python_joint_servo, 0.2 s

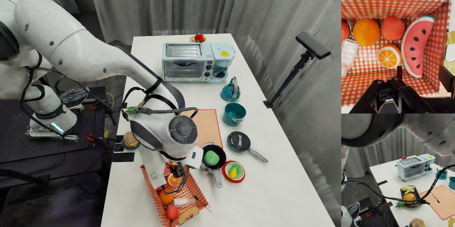R joints -37 33 -2 -98 7 122 -57, 503 -372 135, -8 17 -98, -24 95 18, 60. Camera 463 -626 793, 12 60 -79, 98 -20 -1
arm.servo_j([-0.637, 0.572, -0.033, -1.719, 0.131, 2.132, -0.998])
arm.gripper.move(0.060)

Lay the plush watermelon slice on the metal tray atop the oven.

arm.servo_j([-0.667, 0.512, -0.024, -1.810, 0.170, 2.157, -1.036])
